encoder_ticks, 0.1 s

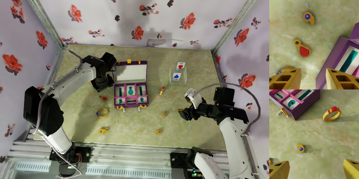R joints -12 60 45 -51 -38 -54, 241 -252 149, 44 53 -72, 77 -64 -1, 65. L joints -27 105 88 -67 -7 -57, 336 163 110, 13 7 -99, 53 -85 1, 31. Camera -21 -15 784, 47 2 -88, 6 -100 1
1906,2736,2562,1470,1611,1437,65,1741,3248,3048,1288,1971,1404,31

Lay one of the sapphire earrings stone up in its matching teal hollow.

1906,2736,2562,1470,1611,1437,66,1844,3340,3104,1274,2026,1345,32
